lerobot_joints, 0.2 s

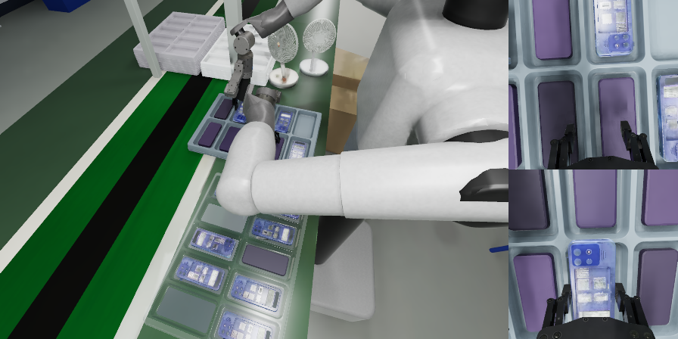R joints 88 50 -127 -72 35 11 50, 446 -318 62, 1 19 -98, 100 -7 0, 55. L joints -66 1 99 -80 -54 55 -14, 311 -173 61, -1 -38 -92, -100 4 -1, 58. Camera 205 425 714, 15 -56 -81, -97 -25 0
{"right_j1.pos": 88.4, "right_j2.pos": 50.0, "right_j3.pos": -126.6, "right_j4.pos": -71.6, "right_j5.pos": 34.5, "right_j6.pos": 11.3, "right_j7.pos": 49.6, "right_grip.pos": 76, "left_j1.pos": -65.9, "left_j2.pos": 0.9, "left_j3.pos": 98.5, "left_j4.pos": -80.4, "left_j5.pos": -53.7, "left_j6.pos": 54.8, "left_j7.pos": -14.5, "left_grip.pos": 81}

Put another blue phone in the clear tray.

{"right_j1.pos": 87.1, "right_j2.pos": 50.1, "right_j3.pos": -123.3, "right_j4.pos": -73.8, "right_j5.pos": 33.1, "right_j6.pos": 14.1, "right_j7.pos": 49.6, "right_grip.pos": 20, "left_j1.pos": -62.4, "left_j2.pos": 1.4, "left_j3.pos": 96.7, "left_j4.pos": -86.0, "left_j5.pos": -55.6, "left_j6.pos": 60.1, "left_j7.pos": -7.9, "left_grip.pos": 81}
